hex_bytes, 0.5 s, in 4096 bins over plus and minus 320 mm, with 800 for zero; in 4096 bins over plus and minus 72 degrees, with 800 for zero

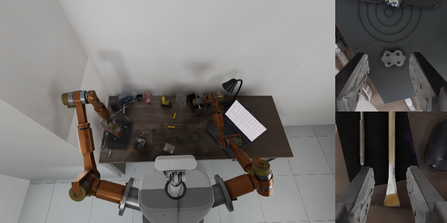R 259 1321 789, -8 92 37, 98 -1 21, 22. L -432 1350 524, -9 100 0, 86 8 -51, 27. Camera 1446, -1 88 47, 100 1 0

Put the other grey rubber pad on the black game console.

800800800800800800BCB8D98DB7EC8198159C1B02
